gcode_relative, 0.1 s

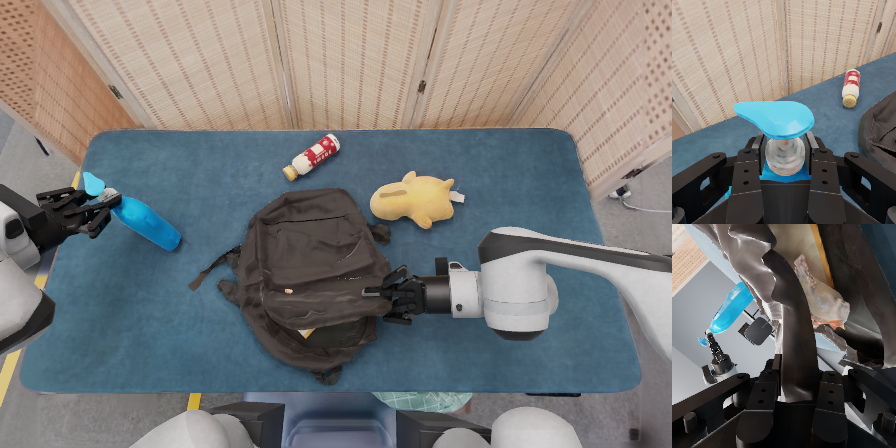R 313 -55 129, -1 96 -26, -73 -18 -65, 9. L 459 480 250, 79 -37 -49, -45 -89 -6, 33. Camera 150 6 878, 40 3 -92, 5 -100 -1

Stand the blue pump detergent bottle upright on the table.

T1 G91 G1 X0.5 Y0.8 Z0.1 A0.0 B0.0 C0.0 S0.0
T2 G91 G1 X0.1 Y0.2 Z0.3 A0.0 B0.0 C0.0 S0.1
